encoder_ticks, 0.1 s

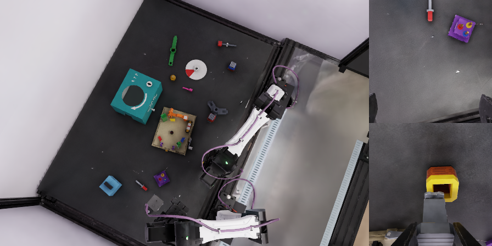R joints 76 129 113 -71 13 -106, 146 126 81, 23 1 -97, -3 100 0, 25. L joints 29 69 79 -84 15 42, 217 373 241, 36 -10 -93, -26 -97 0, 80. Camera 192 275 1369, 9 -20 -98, -90 -43 0
2917,3512,3337,1243,2195,839,25,2381,2831,2944,1097,2219,2521,80

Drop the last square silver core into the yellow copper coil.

2924,3518,3349,1253,2212,834,0,2381,2831,2944,1097,2219,2521,80
